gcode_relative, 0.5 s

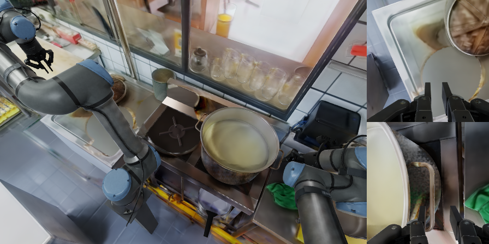R 446 -253 230, 19 42 -89, -1 -90 -43, 32. L 242 948 349, 4 -2 -100, 94 -33 5, 16. Camera -88 -62 1006, 50 31 -81, 53 -85 0

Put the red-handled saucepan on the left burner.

T2 G91 G1 X-92.9 Y44.9 Z5.5 A1.1 B2.1 C7.9 S15.5
